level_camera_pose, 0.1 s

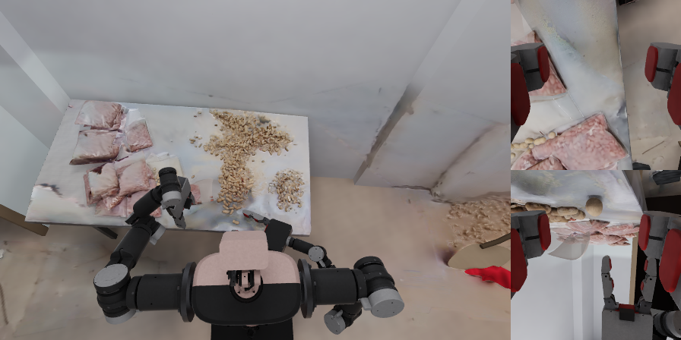R -80 1301 460, -88 24 42, -44 -3 -90, 100. L -330 1219 474, -6 100 3, -26 2 -96, 106. Camera 1335, 0 86 51, 100 0 0
R480825365412524542456497410100 L417805369494600503474502404106

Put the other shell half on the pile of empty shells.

R479826365412524542456497410080
